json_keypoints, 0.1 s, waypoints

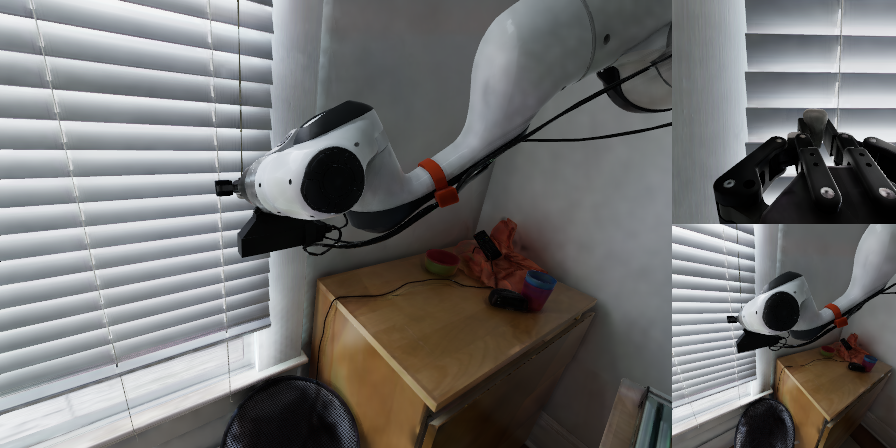R 715 388 342, 96 -8 -25, 8 100 -1, 21. Camera 158 600 487, 72 -60 -34, -61 -79 9
{"arm": {"points": [599.7, 397.2, 372.4, 713.8, 367.3, 342.2, 717.0, 407.8, 341.7]}}

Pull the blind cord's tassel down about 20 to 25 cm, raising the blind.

{"arm": {"points": [598.0, 388.9, 360.4, 712.4, 368.8, 328.6, 714.2, 388.8, 328.7]}}
